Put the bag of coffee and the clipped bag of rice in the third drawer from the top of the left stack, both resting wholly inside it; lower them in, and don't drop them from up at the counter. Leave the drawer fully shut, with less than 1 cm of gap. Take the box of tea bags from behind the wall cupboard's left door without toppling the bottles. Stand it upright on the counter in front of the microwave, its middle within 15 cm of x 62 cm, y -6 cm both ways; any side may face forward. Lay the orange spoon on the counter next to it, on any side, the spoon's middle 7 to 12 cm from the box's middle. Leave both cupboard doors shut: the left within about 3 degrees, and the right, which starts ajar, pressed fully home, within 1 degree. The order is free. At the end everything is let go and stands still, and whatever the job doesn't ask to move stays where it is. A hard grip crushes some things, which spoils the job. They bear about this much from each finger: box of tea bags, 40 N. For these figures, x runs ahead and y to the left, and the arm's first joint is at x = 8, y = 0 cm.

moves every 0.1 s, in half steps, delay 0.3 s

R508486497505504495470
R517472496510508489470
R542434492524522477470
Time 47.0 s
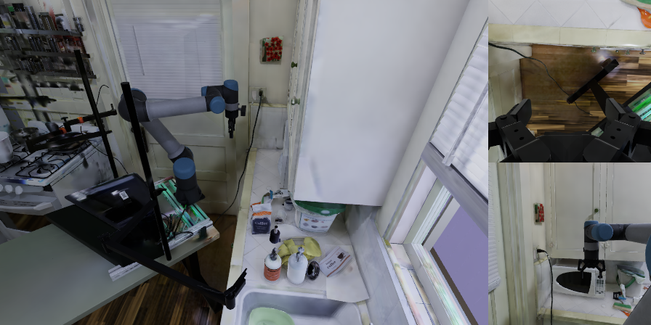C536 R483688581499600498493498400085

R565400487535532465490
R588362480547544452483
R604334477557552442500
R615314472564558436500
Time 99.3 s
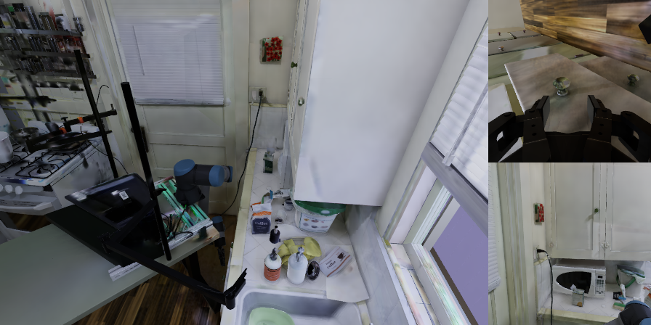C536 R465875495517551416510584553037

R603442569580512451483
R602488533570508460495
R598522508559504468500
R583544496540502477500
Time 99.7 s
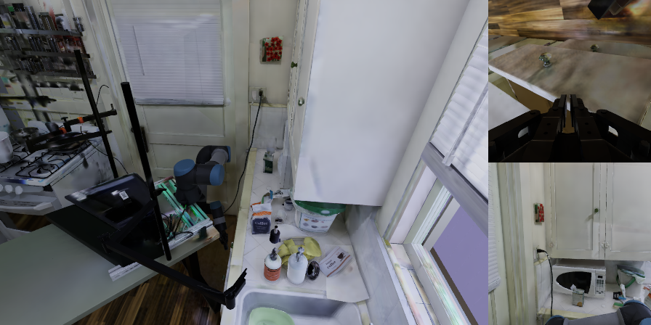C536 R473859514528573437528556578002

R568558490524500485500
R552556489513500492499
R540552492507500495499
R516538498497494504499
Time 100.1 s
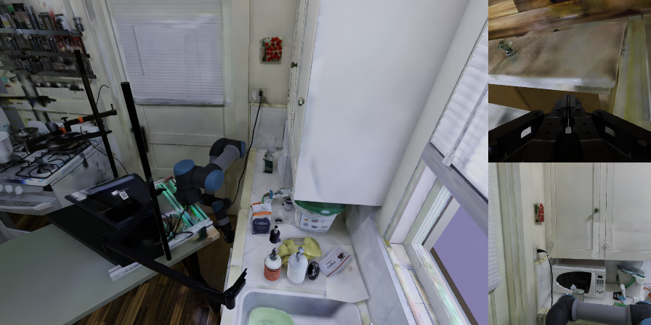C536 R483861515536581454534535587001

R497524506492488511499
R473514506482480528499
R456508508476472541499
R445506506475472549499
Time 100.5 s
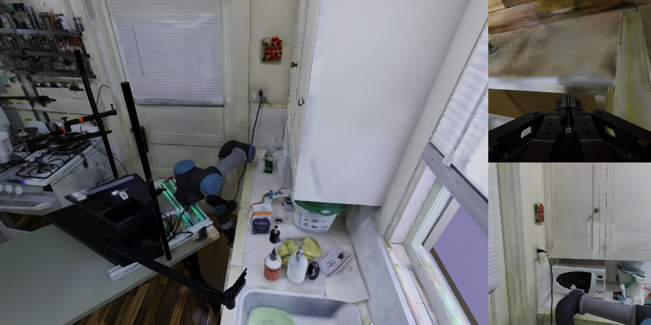C536 R488867514537582456534532589001

R439504505474476553499
R435504505477484549499
R433504504481492546499
R431504504484500540499
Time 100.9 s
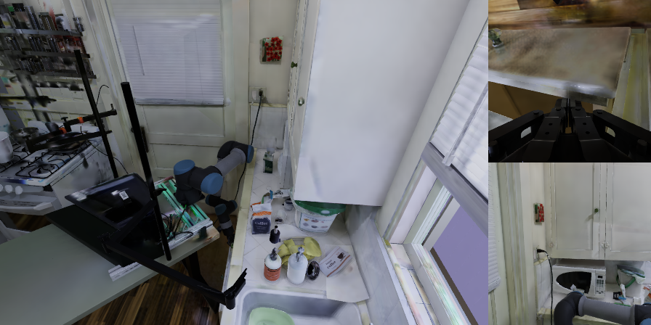C536 R482868515529583452518545588001

R431504504487504536499
R431504504488506531499
R432504506490508527499
R432504506493508521499
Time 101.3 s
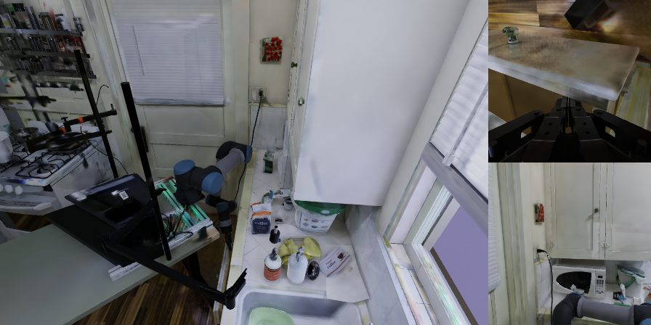C536 R476868516517583447507553585001

R432504506493508517499
R432504506496510516499
R432504506496510514499
R432504506496510514499
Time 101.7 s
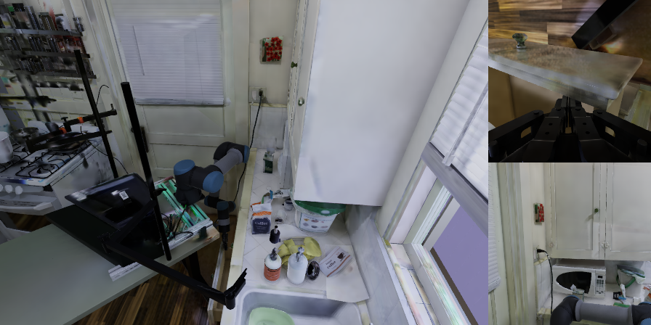C536 R468868516506582443503557582001

R434502509496508514499
R436502507496508512499
R441502506496508512499
R455502504499506508499
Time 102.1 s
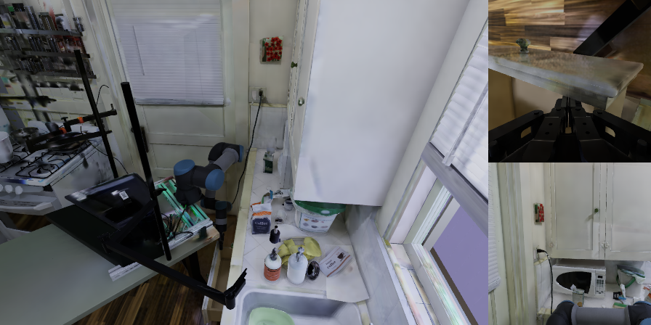C536 R459868517498581441502559581001

R469502502499504506499
R482500499
R490500499
R494500499
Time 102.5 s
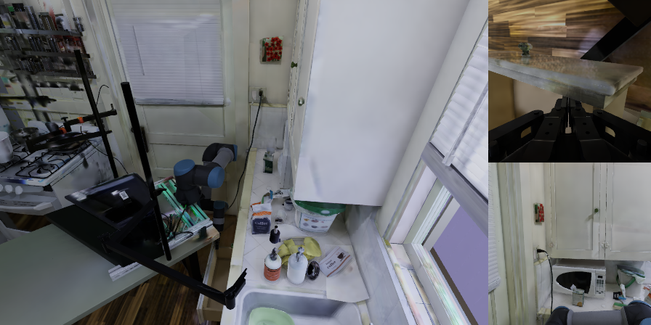C536 R453868518494580440502560580001

hold
hold
hold
hold
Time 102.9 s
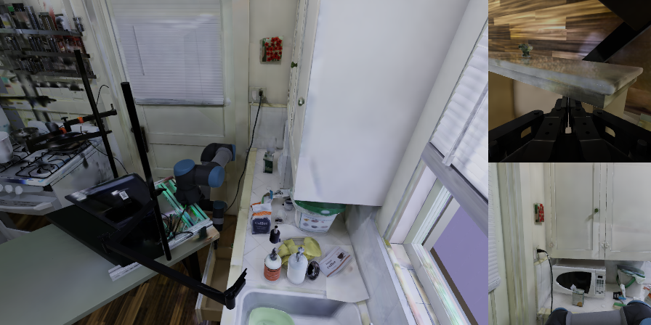C536 R452868519492580440502560580001

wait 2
R510488499
R520474501
R525434508497504493499
R530400514494506489499
R533352525490512482499
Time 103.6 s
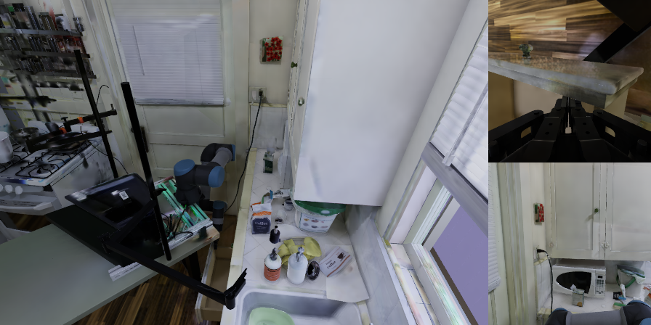C536 R452868518492580440502560580001

R534314533489518476499
R535284537490524472499
R535268537490530470499
R534258533492538469540
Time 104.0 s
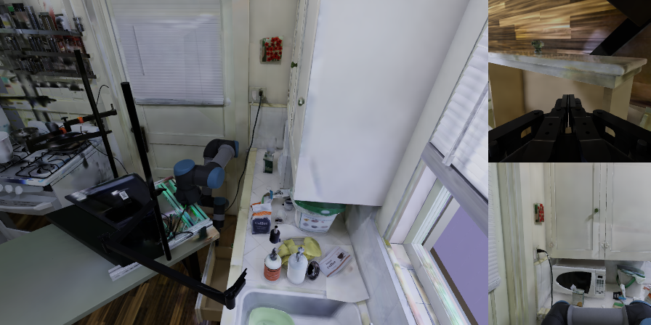C536 R455855520494578438507562578001

R534254529493544467540
R534254519495552467540
R535252509497558467540
R535254495499566465540
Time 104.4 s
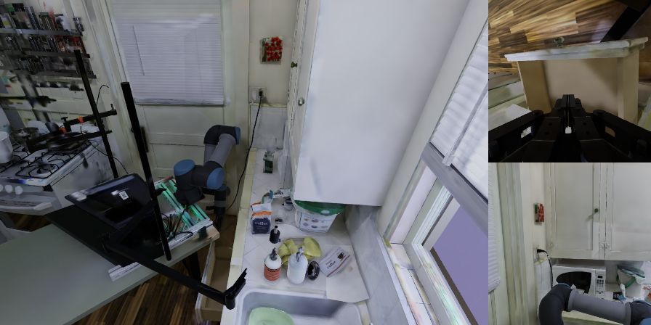C536 R459827524495576436525563573001

R535254483503574464540
R535256469508590461528
R536260459514602456528
R543276454521616451519
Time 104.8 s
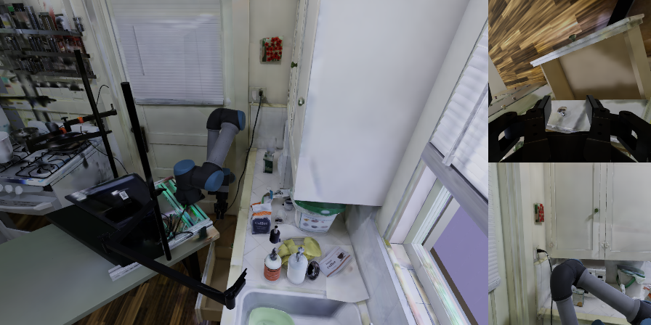C536 R462801526490576436547560564041

R548290450526624445505
R558304446531628442500
R567314445533630438500
R576314436536630434500
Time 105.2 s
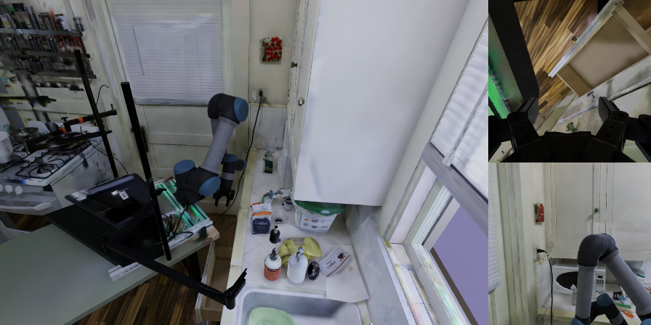C536 R467773522480582447579546541069

R581312429536628430500
R583306413537628428500
R581300399535628428500
R580300378534628430500
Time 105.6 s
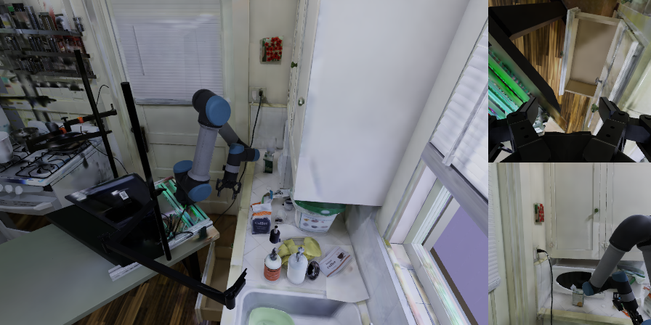C536 R474751516479593470598521497070

R580302364534628432500
R590328341535626436500
R600352324537622441500
R609404318535608451500
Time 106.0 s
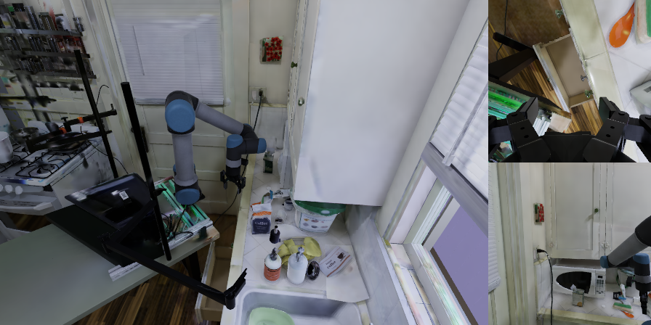C536 R486726504500600494581497442070

R616450315534594460500
R599484345528570472500
R583506373521550481500
R555510415514532488500
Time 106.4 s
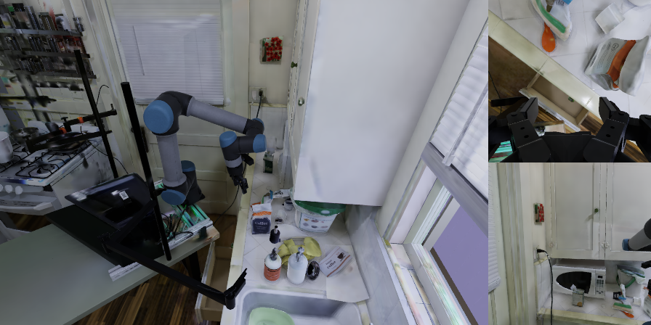C536 R498710484522597504543494410070

R534508446507518493500
R518504470505510495500
R509500483
R505498491
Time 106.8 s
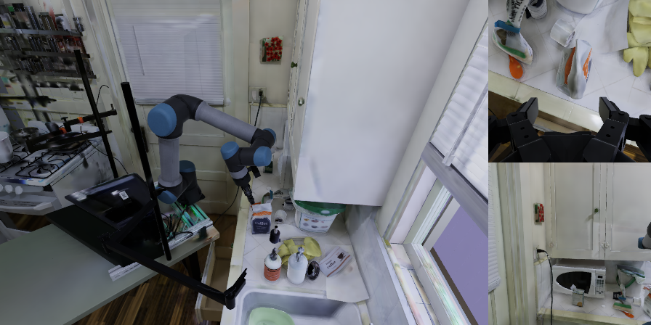C536 R507711470530595507523500403070

R503496494
R503496496
R500496498
R500498498
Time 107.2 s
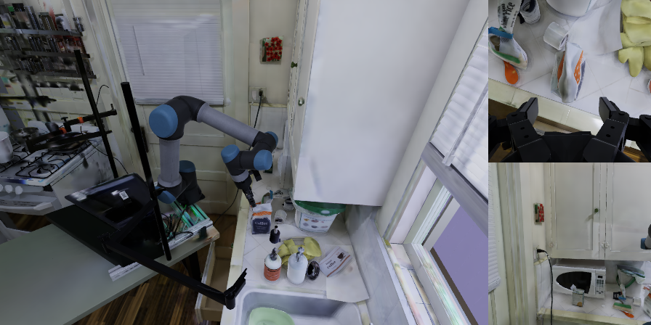C536 R508712469531595508522501402070

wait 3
R509510505500502500500
R521522509500506500500
R542546516500512500500
R561570523500518502500
R562586521500516502500
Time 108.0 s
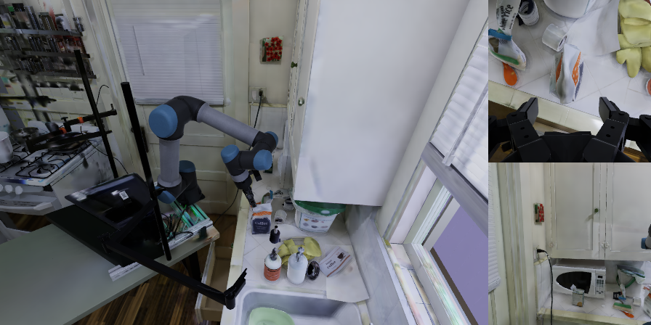C536 R509712468532594507521500402070

R558596520500512502500
R542588514500506502460
R531576511500504502460
R519554507500502502460
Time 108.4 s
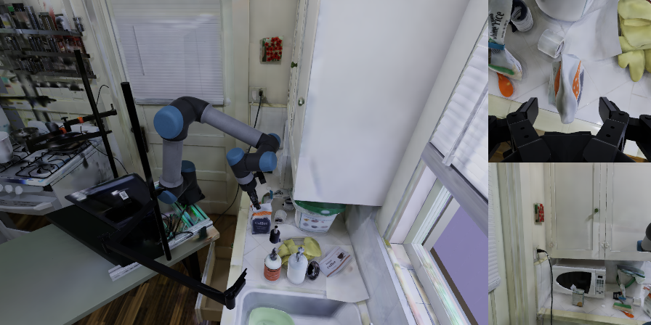C536 R515718470533594505515500401070

R509536505
R503522505500500500460
R501514504500500500460
R499510504500500500470
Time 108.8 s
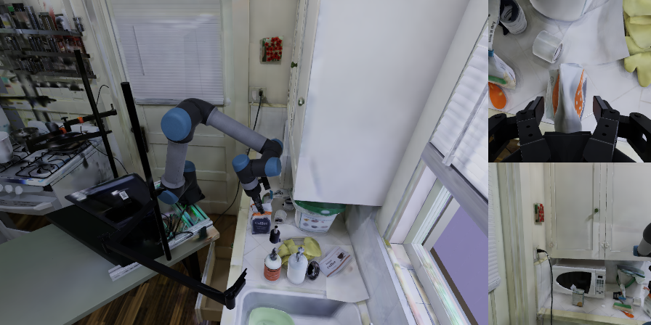C536 R520727471533594504513500401049

R499506504500500502470
R497506504500500502475
R497504504502500502476
R498502502502500502476
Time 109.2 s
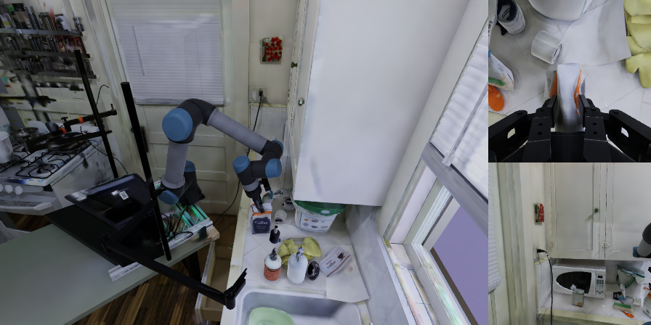C536 R520728471533594504513500401024

hold
hold
hold
hold
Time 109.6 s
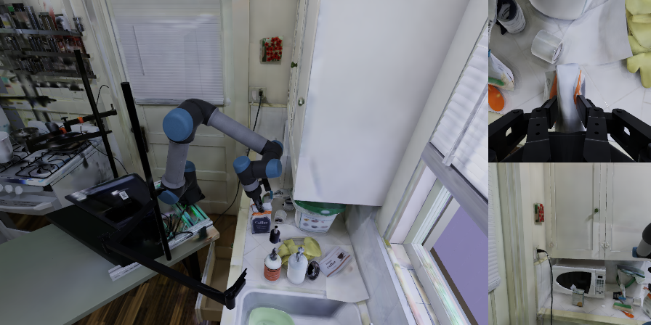C536 R520729472532595504513500401023

hold
R498484500
R498468502
R496452501
R495438503
R498446502
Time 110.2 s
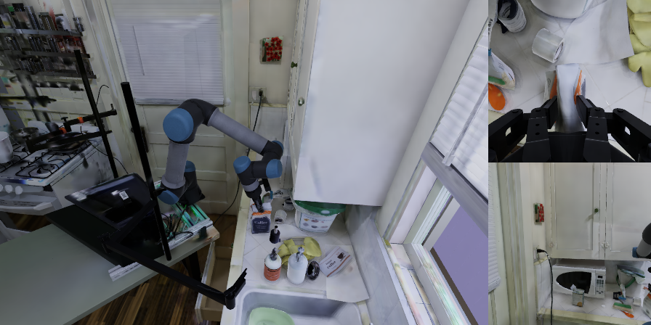C536 R520729472531595505513501401023

R500458502
R502472500
R502480500
R502486498
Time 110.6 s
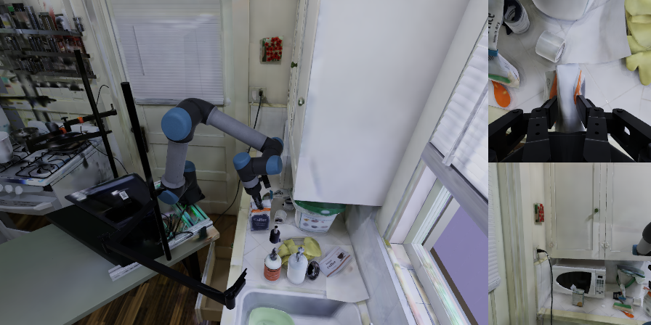C536 R519723472531595505512501401023

R502488498
R502490498
R502492498
R502494498
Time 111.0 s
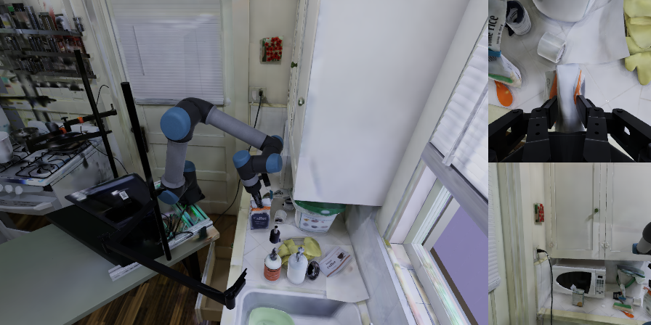C536 R519722472531595505512501401023

hold
hold
hold
hold
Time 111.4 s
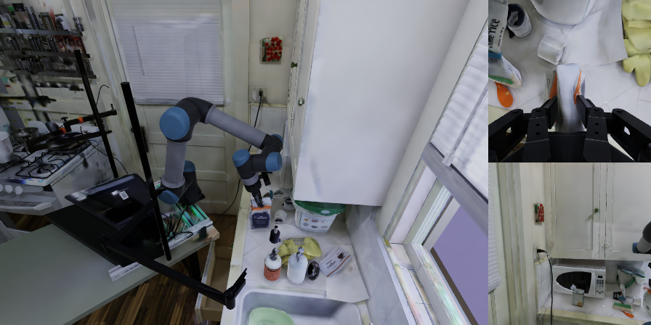C536 R519721472532595504513500401023

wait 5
R484498510501504504490
R469492518501508510490
R427478546503518525490
R389464571503528537490
R358466605499534552490
R336470632493538564490
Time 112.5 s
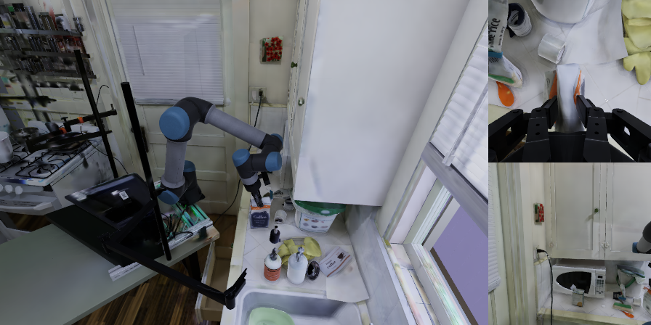C536 R517720473530595504510501401023

R338500655476534567490
R346526670462526567490
R368564675446510553490
R390594676433496541490
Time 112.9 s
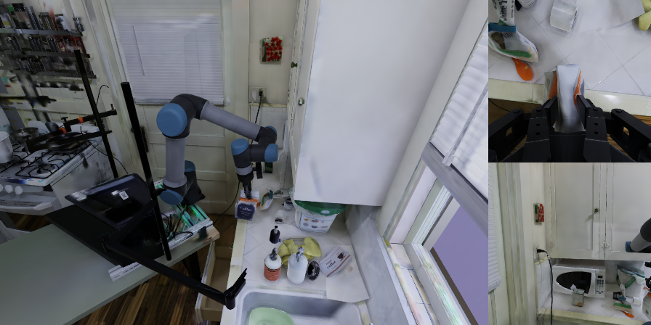C536 R501717487508600501496502400023

R409624667427480518490
R423644657423468501490
R431666640428464480490
R436682624433464462490
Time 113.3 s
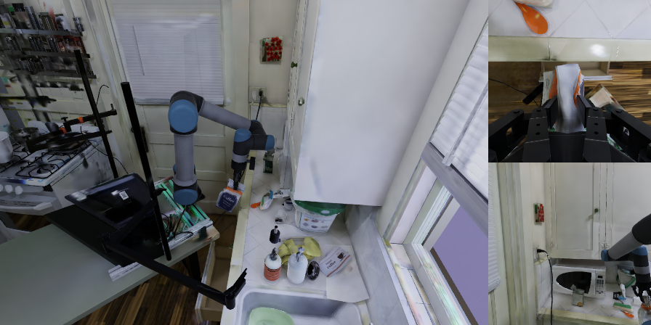C536 R487724507486598484493483402023

R437698598447474450490
R439710576460482442490
R440718540474498442490
R440724512486510443490
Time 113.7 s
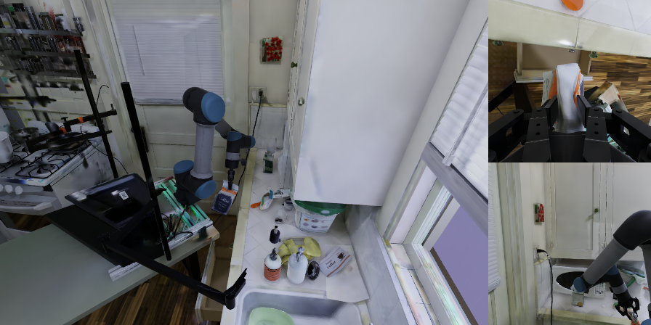C536 R477747527496587451504451413023

R448726480493520449490
R457730460496524455490
R474730442495522465490
R490732430490518470490
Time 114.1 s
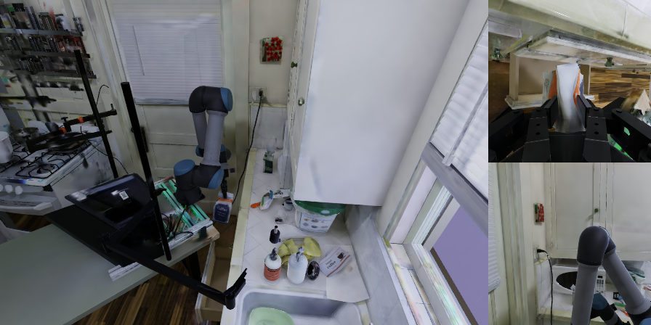C536 R470774533516580442492442419023

R506730418485510480490
R515730409482504485490
R521726396477498493490
R525722384474494498490
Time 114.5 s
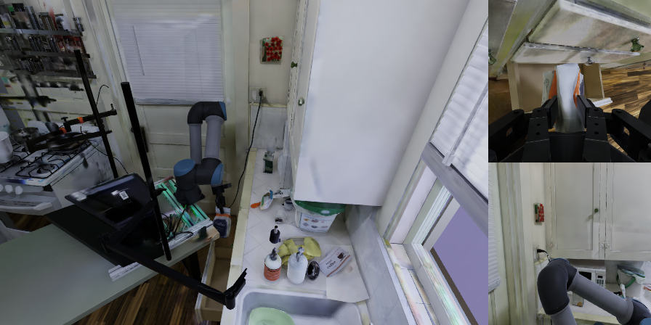C536 R467802527522575438476443422023

R524706376473492502490
R521692372473490506490
R514670377473488508490
R509650380474488510490
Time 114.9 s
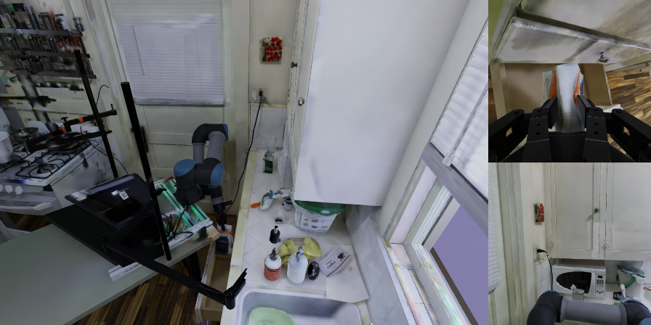C536 R470829515525568431475436427023

R503634383474488512490
R500622387476490515490
R494614386475490517490
R490610385475490517490
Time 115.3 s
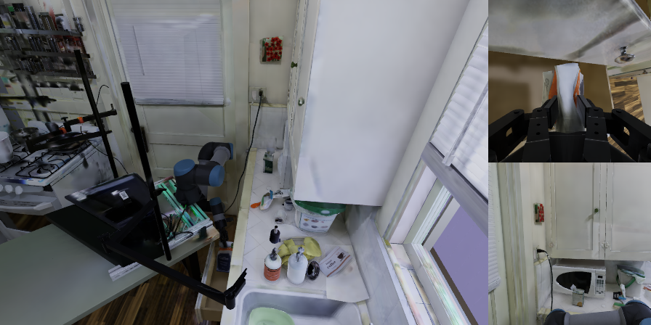C536 R471849501526561425481428434023

R487600395477490517490
R485590405480492515490
R488574428486494512490
R491562450491496507490
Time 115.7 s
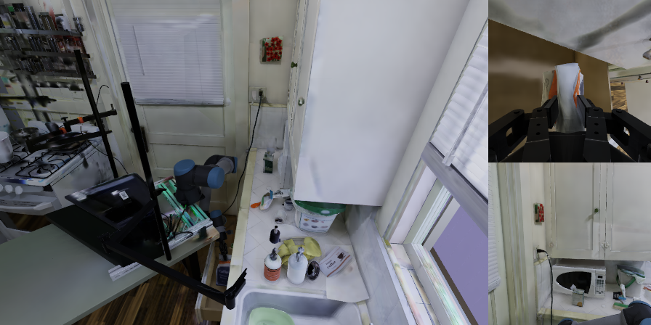C536 R471863488525556421488420441023

R494542469493498505540
R498528484496498501540
R499514490498500502540
R501506494498500500540
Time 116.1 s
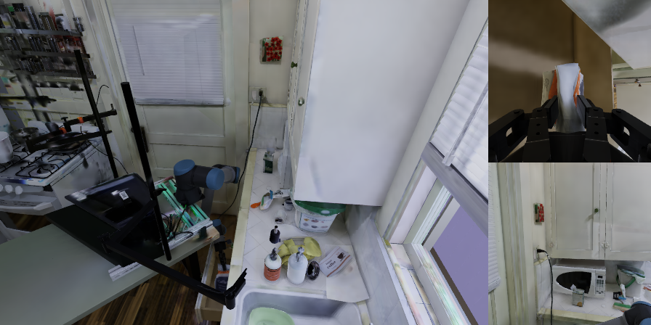C536 R469871480524552418493417445023

R501502496500500500540
R500500498500500500539
R500500500500500500524
R500500500500500500521
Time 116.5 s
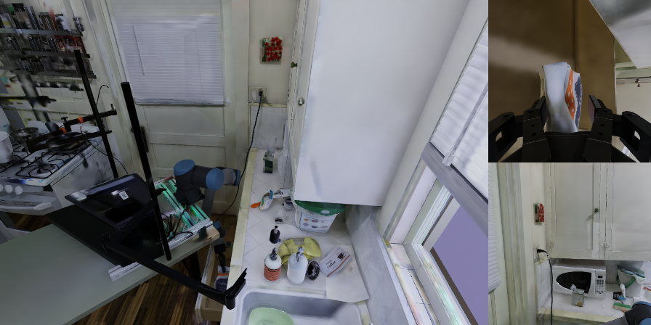C536 R469874478524552418494416446061

R502500502500500500515
R500500502
R500500502
hold
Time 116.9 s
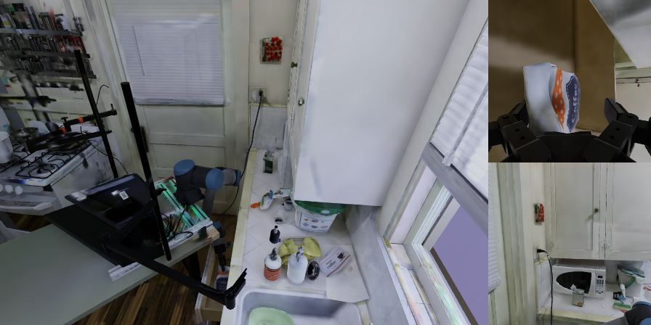C536 R469874478524551418494416446084

hold
hold
hold
hold
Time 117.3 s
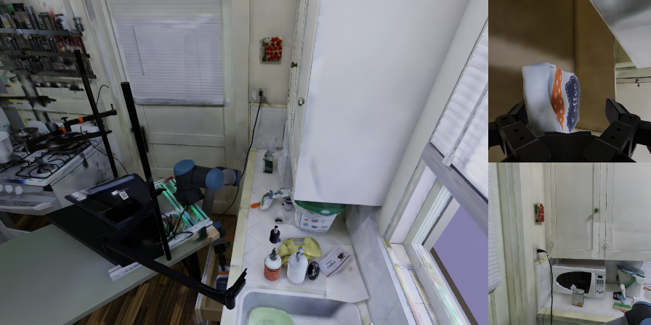C536 R469874478524552418494416446085

R502498514
R504496531
R506482557504500499500
R506472582506500499500
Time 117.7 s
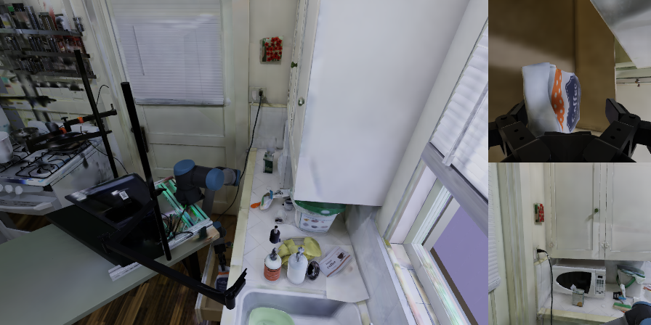C536 R469874479524552418494416446085

R507438604516500498500
R507410620527500498500
R498376611528502500485
R490354598526502502485
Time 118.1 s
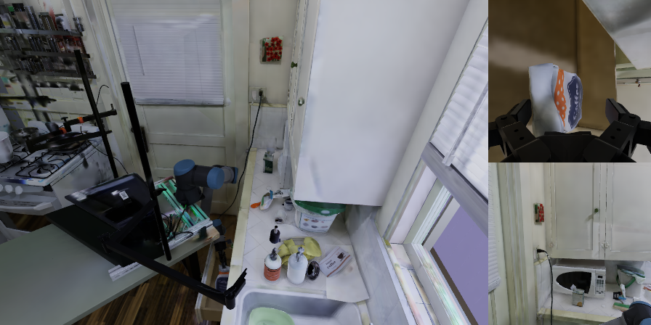C536 R470872486524553419494417444085

R473328559515506510485
R460308525503510519490
R449290507498514526500
R441278500496516530500
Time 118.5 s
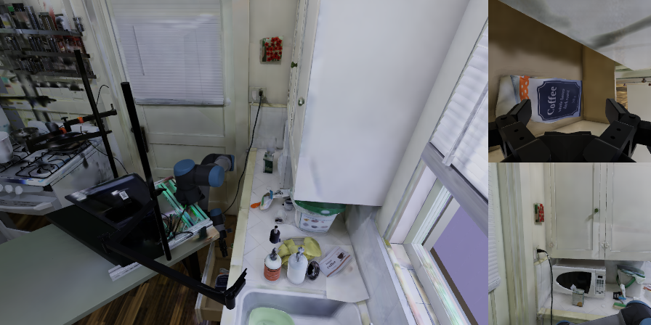C536 R470860497524560424493423437079

R438272507497518532500
R439268517503520533500
R444270536514522532500
R452270552522522531500
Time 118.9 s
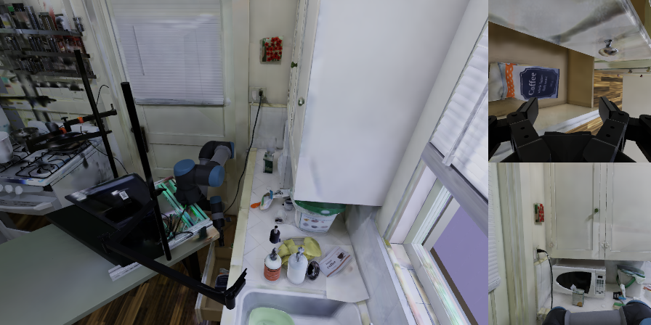C536 R464836500514562423497423437070

R469280574537522526500
R487288591550522517500
R516298601562522505500
R541306607572520494500
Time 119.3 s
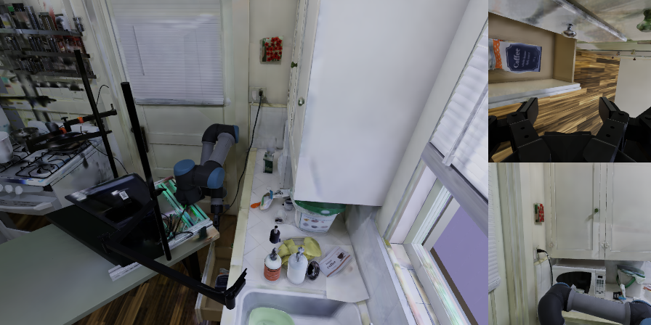C536 R457805506497567426502426433070

R567308599576520479500
R584304589579518469500
R598298565581518457500
R605290543584518449500
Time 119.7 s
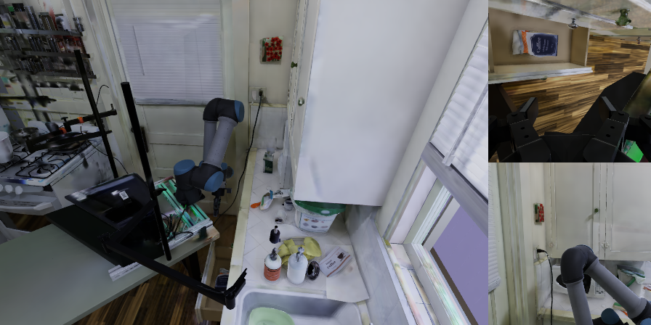C536 R459781520490584447497446416070

R618292519584514437500
R631294501583512429500
R656316480572506421500
R679336465558502417500
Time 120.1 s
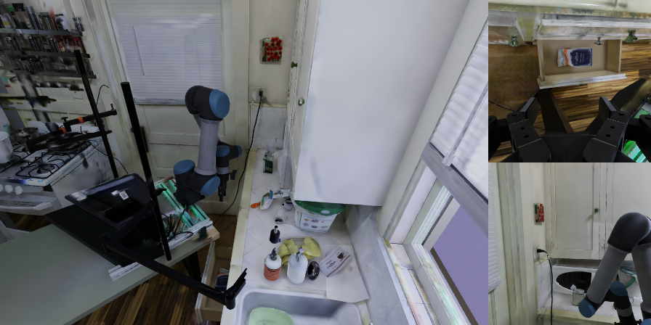C536 R471758529502598479483480403070

R698370444540496419500
R713398428526494421500
R711432411511492427500
R705458398500492433500
